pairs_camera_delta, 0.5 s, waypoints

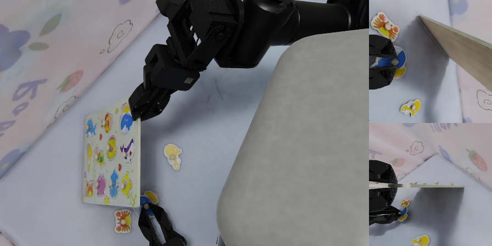R -93 -13 654, -52 59 62, 81 9 58, 6. L -91 214 819, -45 -60 66, 85 -52 10, 11. Camera 883, 0 -19 -98

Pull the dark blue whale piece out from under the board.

R: position x=+0 y=+0 z=+0 rotation rx=+0.0 ry=+0.1 rz=+0.0 grip=-6 | L: position x=+4 y=+43 z=-6 rotation rx=-0.1 ry=-3.6 rz=-21.8 grip=-11
